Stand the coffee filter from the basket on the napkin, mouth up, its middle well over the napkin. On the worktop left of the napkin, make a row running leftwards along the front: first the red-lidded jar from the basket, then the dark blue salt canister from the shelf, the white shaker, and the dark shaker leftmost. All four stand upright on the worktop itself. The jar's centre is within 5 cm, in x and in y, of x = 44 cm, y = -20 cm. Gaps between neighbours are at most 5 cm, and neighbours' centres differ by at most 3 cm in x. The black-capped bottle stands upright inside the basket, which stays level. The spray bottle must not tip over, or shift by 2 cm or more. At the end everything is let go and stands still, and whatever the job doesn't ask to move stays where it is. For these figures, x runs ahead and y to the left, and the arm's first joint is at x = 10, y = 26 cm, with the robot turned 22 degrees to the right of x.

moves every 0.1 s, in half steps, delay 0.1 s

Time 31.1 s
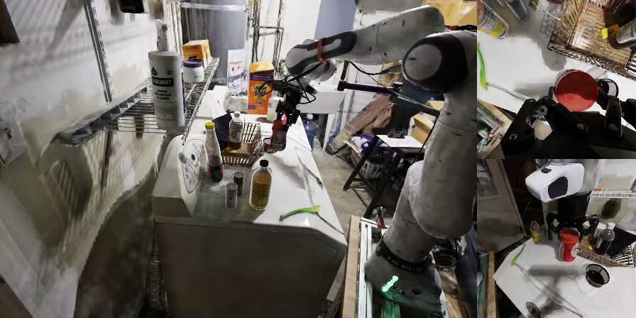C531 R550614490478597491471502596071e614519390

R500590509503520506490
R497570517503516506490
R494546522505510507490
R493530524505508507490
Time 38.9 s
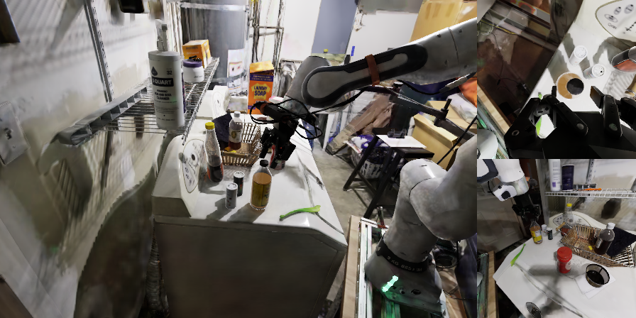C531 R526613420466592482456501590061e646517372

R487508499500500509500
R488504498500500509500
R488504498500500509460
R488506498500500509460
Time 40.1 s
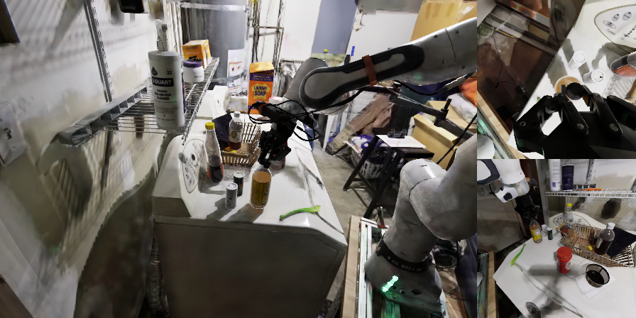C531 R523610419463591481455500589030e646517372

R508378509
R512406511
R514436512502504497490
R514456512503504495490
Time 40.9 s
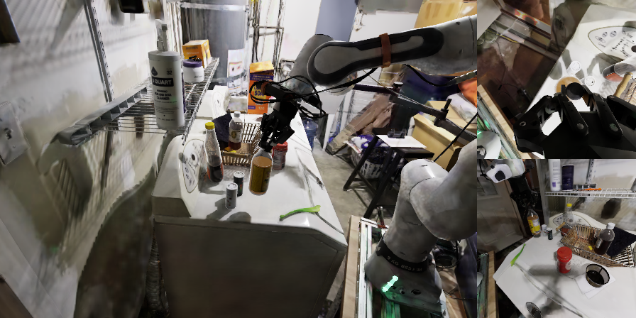C531 R523596419461590480454500589030e650518370

R509468512502504497490
R506476506
R503488502
hold
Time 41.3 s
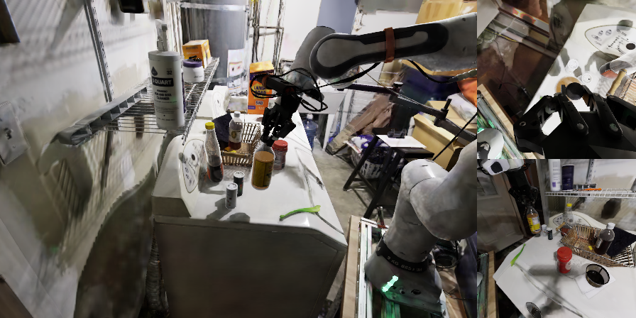C531 R524592420462590481456500590030e650518369

R501506498
R501506498
R500506500
R500506500
R500506500
R500506500
R498506499
R498504499
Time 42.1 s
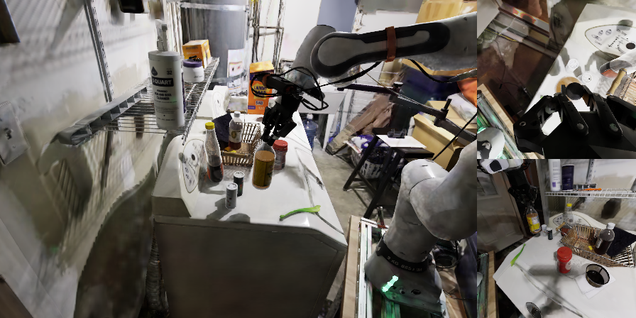C531 R524592420462591481456500590030e651518369

hold
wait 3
R494486515502502501490
R492474530502504501490
R482442568502510501490
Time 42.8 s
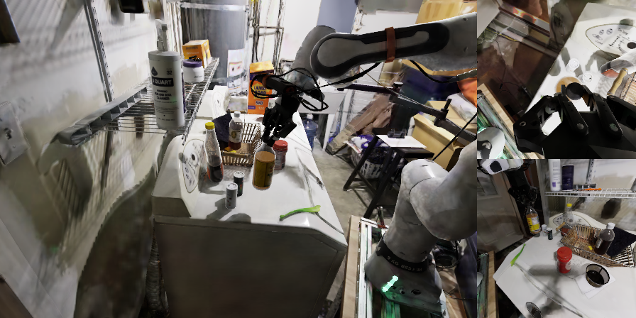C531 R524592420462591481456500590030e650518369

R474412603500516500490
R469394632499520497490
R467388649497522496490
R461396659498522495490
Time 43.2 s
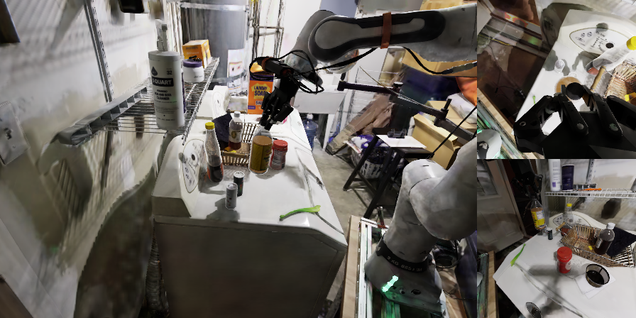C531 R522581433459590486463498593030e645517371

R455406665497522494490
R449434671497522494490
R443456674494524494490
R441512666493518496490
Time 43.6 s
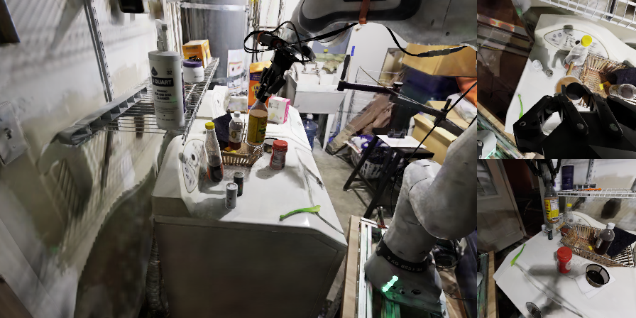C531 R519567457458590492474497597030e632516377

R440558659495510497490
R447604638
R453632620
R458640607
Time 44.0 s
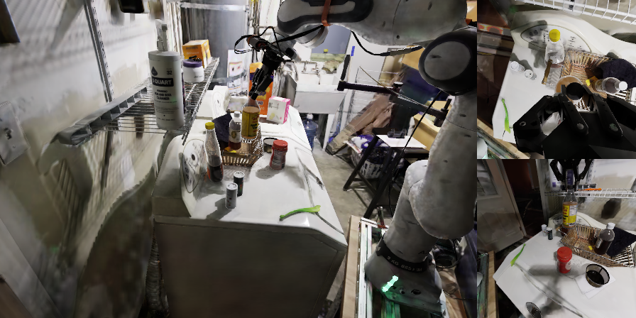C531 R514576478460591493482500598030e613518387

R460638599
R466620580
R472606562
R477586540502498505490
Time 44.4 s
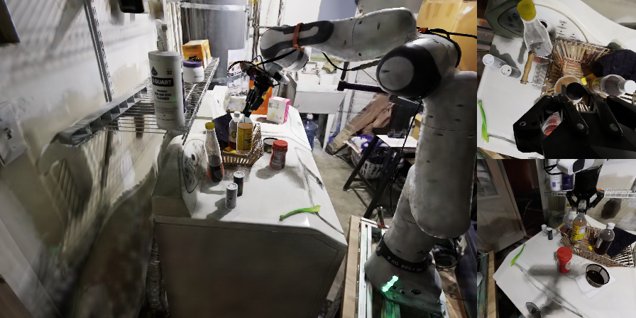C531 R510599491461592492481501598030e600524395

R480570523501498507490
R484548512501498507490
R488532505501498507490
R492516502501498507490
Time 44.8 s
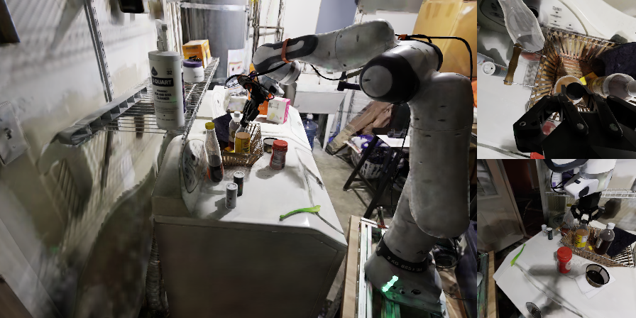C531 R509611494462592492481501598030e595528398

R494504499501498507490
R495500497501498507490
R495500497501498507490
R495500497501498507490
R495500497501498507490
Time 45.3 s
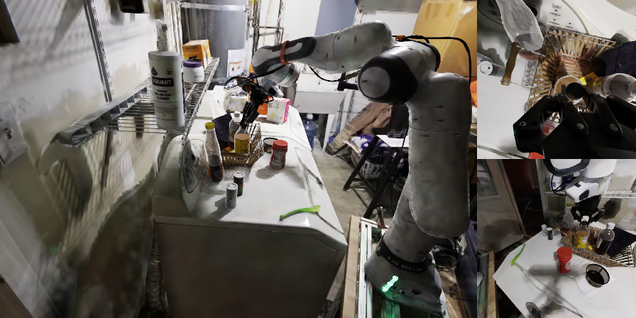C531 R508612495461592492481501598030e594528399

R497500498502498505526
R499502497500498504526
R500502496499500502526
R504506493498500499518
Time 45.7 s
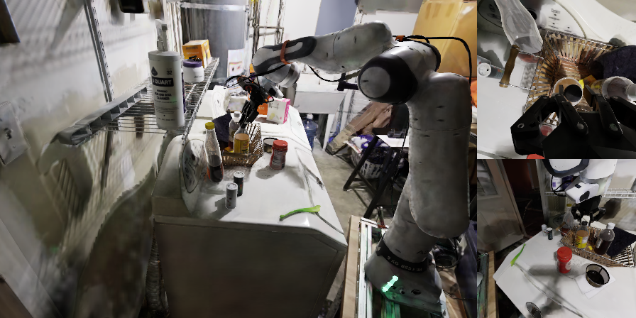C531 R507612495458591492481499598042e594528399

R507512495499500497509
R507514495
R505512496
R504508497
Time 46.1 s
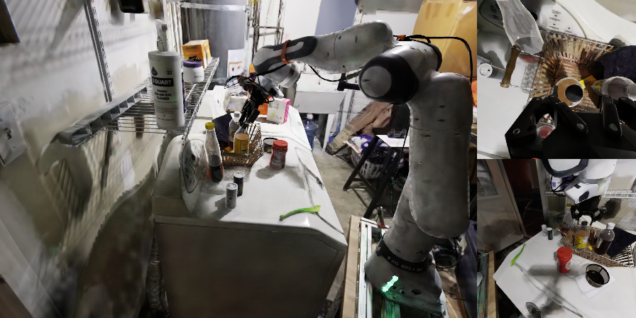C531 R507612495458590492481500598056e595528398

hold
hold
hold
hold
hold
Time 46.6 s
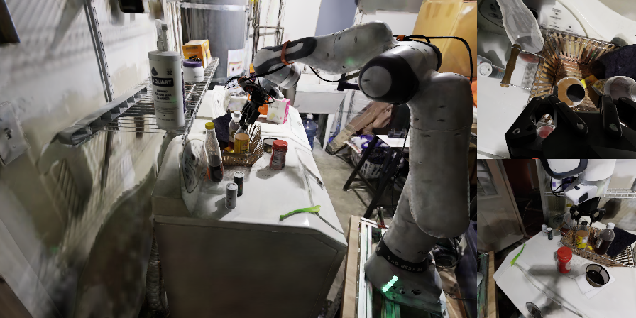C531 R507613494458591492481500598056e595528398

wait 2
R510482503
R519466504
R509422489497498505500
R500386472493494512500
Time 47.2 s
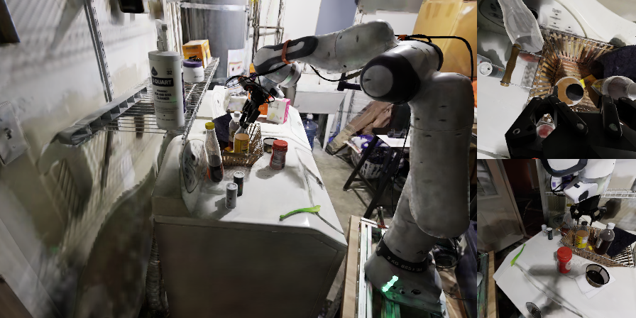C531 R508611495458591493480498598056e596527398

R468366443486490520500
R439358424484486525500
R415360411481486530500
R400368405481484533500
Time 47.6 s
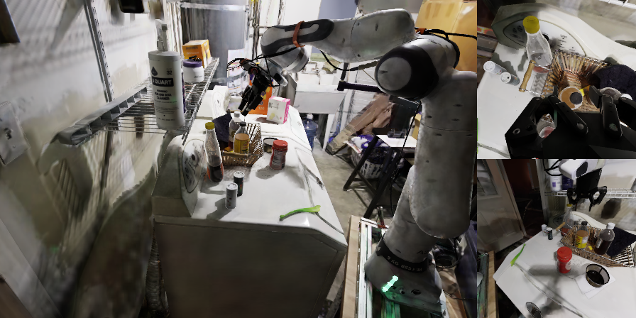C531 R504592488450586488475499597056e601524395

R395372404480484535500
R396374407480484535500
R398372408480484535529
R400370409482484536528
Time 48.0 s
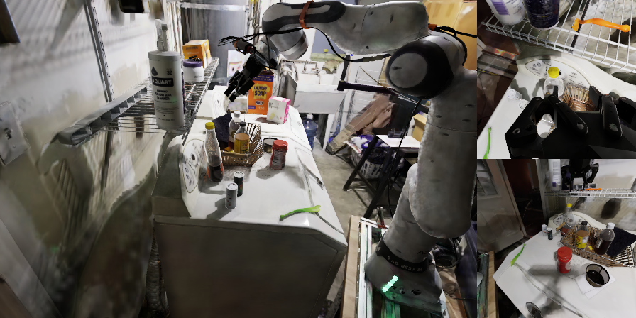C531 R489573473437575478468500595058e603522392

R402372413482484536525
R406374415483484534516
R418390426485484531507
R428406436487486527500
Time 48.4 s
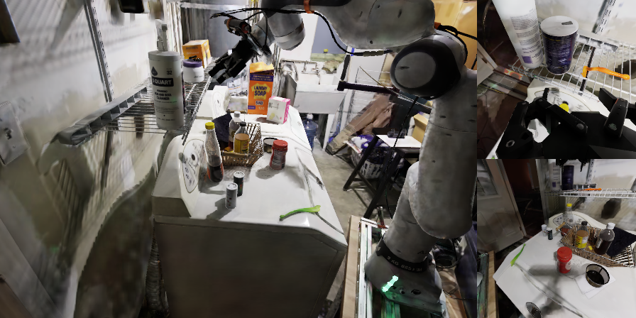C531 R475554460427561470462500592085e603521390

R445432455489488519500
R459452470491490516500
R472472484492492509500
R481486494494494506500
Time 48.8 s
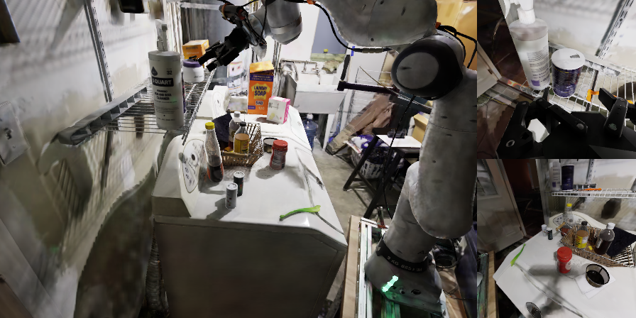C531 R469544453423553465458499591085e603521389

R485492498495494504500
R485494498494494503500
R485494498494494503500
R484496500495494502500
R486498504
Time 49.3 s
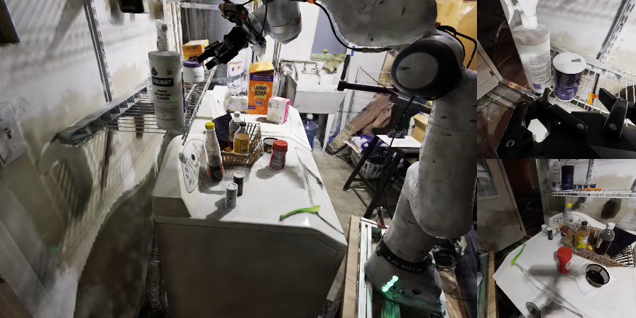C531 R468543452422551463457499590085e602522389

R491500508
R496500507
R498500503
hold
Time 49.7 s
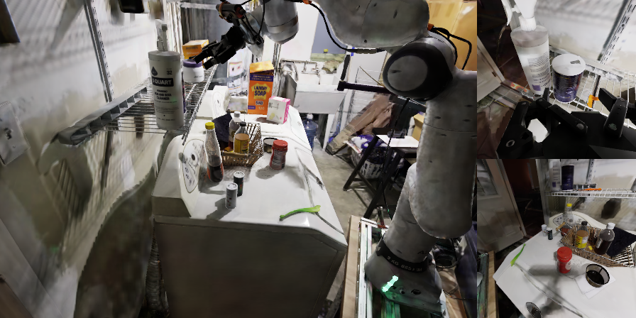C531 R466543452423551462456500590085e600523391

hold
R504498497
R504500497
R504500497
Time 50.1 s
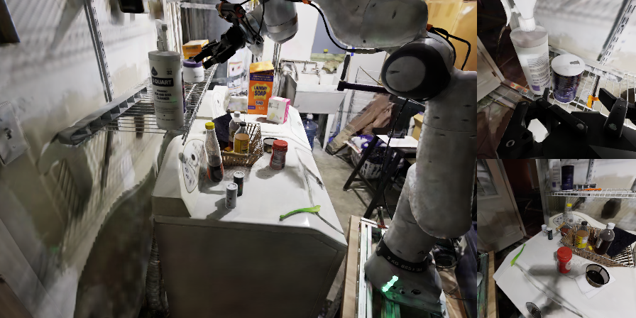C531 R466543453423551462455500589085e599523391

R504500497
R504500497
R504500497
R504500497
R487510490
R472522484
R450534474
R434546470
R424550471
R422550475
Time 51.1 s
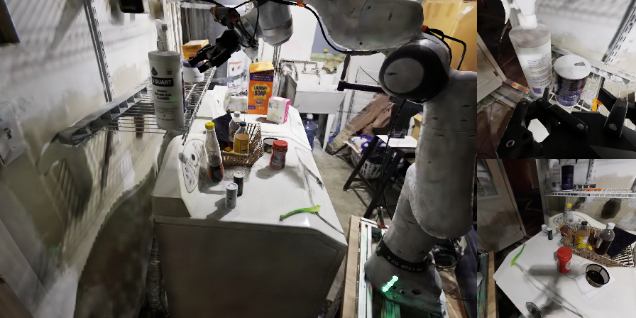C531 R461546448424551460454501589085e597524391

R435540482501506503500
R445530487503506504500
R456522493503506504500
R459518495503504504500
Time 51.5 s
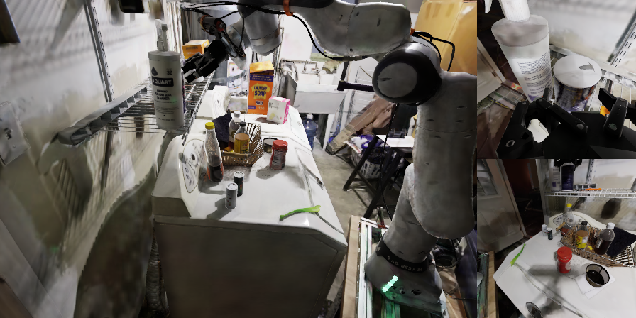C531 R453553444424551460454501589085e593526391

R463514497
R464514498
R469508501503504504500
R474506501
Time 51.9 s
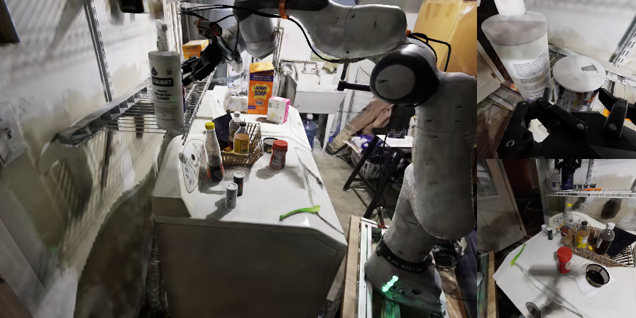C531 R450555443424551460455502589085e592527391

R477504501
R478502502
R477502501503502504460
R477504501503502504460
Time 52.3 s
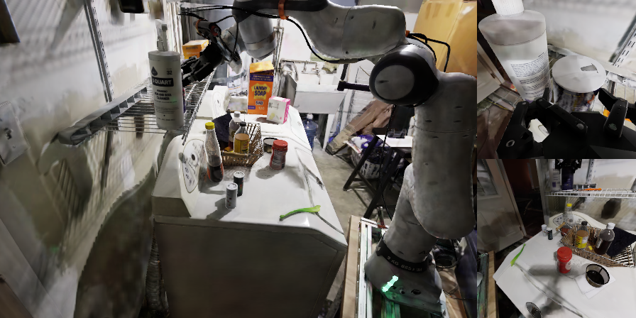C531 R450555443423551461455502589083e591527391

R479504500503502502460
R485506498502500501460
R491488508502500501460
R497470517502500501460
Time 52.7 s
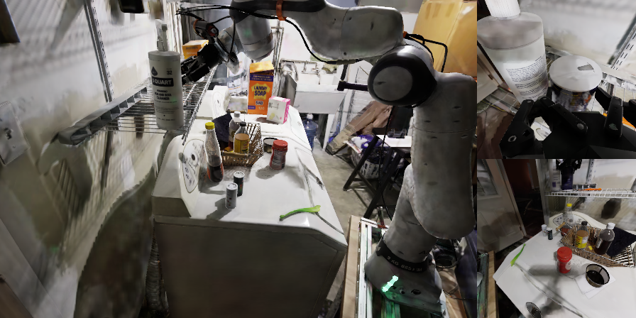C531 R447555443422550461456501590075e590527391

R528454541503504499490
R559442563501510498490
R589444575499514497490
R611448576497514496490
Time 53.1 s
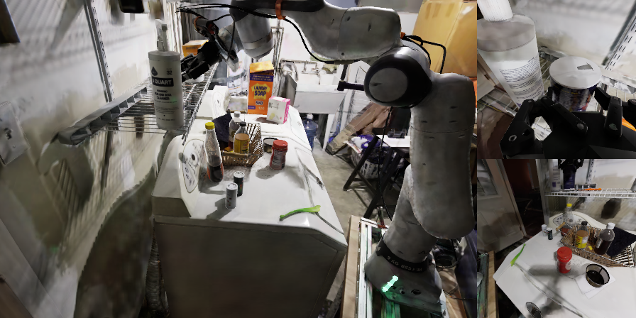C531 R448553448421550464458498591074e590528392

R606458553497510496490
R593466527495508497490
R570474503495504497490
R553480488
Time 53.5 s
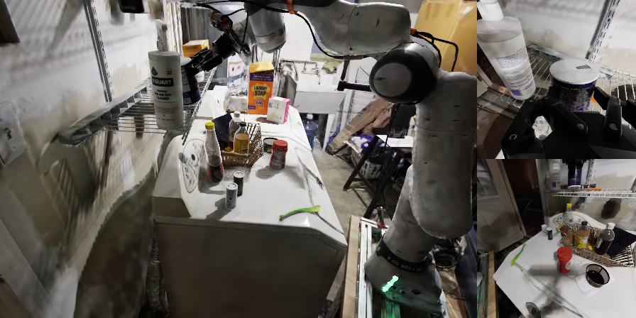C531 R458549459419550470464498593071e594526393

R541482484
R537484484497498496460
R533494486497498494460
R524504490497500494460
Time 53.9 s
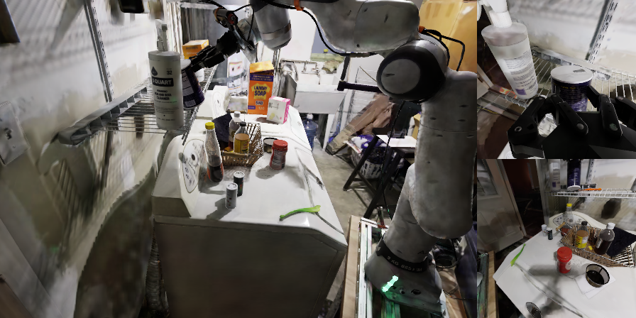C531 R461546458418549469464498593046e597524392

R500500500500500500460
R500500500500500500467
R495500502500500500476
R495500502500500500486
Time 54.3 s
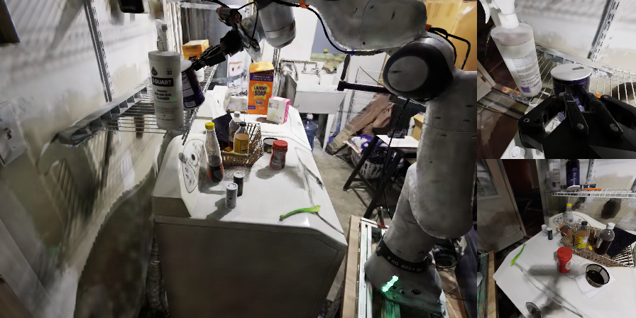C531 R464545457419549469464499593010e599523391

R495500502502500501495
R495500502
R494500503
R494500503
R494500503
R495500504
R494500506
R494500506
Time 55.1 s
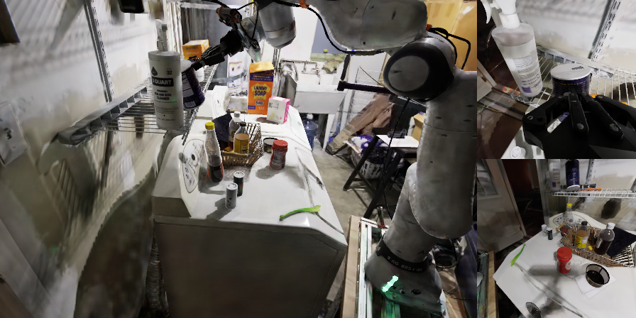C531 R464545457419549469464499593000e599523390

R494500506
R494500506
R494500506
R494500506
R494500506
R495498504
R496498503e496502503
R498498499e500500500
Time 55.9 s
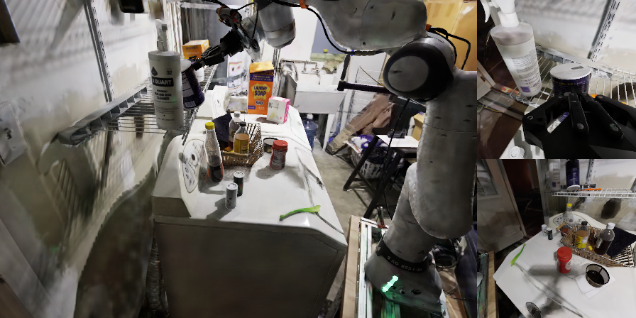C531 R463545457419549469464499593000e599523391

R502500497e501500498
R502500497e503498499
R502500497
R502500497
R502500497
R502500497
R502500497
R502500497
R502500497
R504500497
R504500497
R504500497
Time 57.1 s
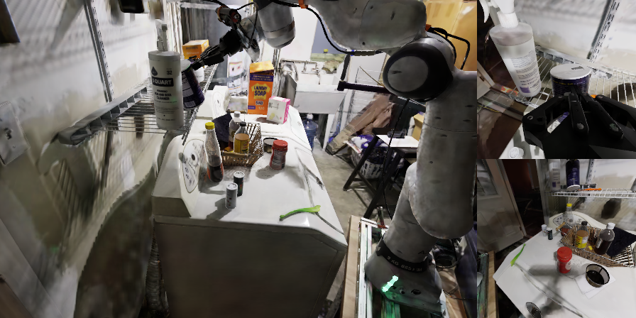C531 R463545457419549470464498593000e599523390

R505500498
R505500498
R505500498
R504500497
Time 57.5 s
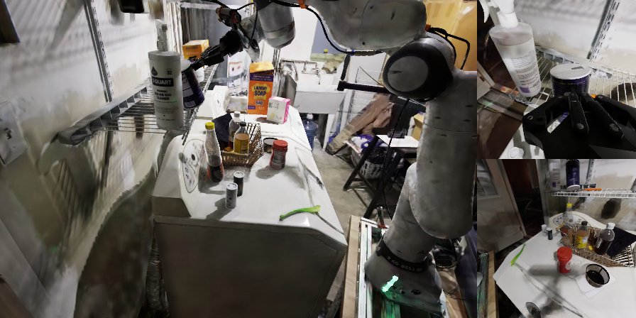C531 R463545457419549469464498593000e599523391

R505498496
R502498497
R502498497
hold
hold
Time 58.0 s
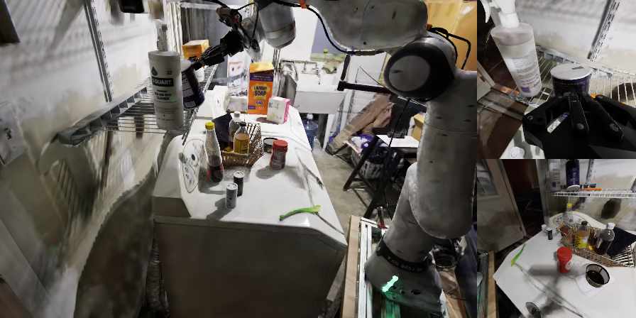C531 R463545457419549469464499593000e600523390

hold
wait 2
R501504503498500499514
R503506504498500499506
R504508505498500499509
